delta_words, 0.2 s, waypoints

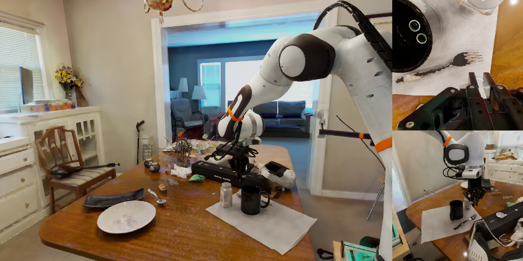R 202 419 951, 3 100 3, -67 0 74, 14. Camera 519, 0 19 98, 100 1 0

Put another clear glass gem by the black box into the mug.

R right 12 up 29 near 50 tipnear 1 cw 1 tipleft 1 close 14
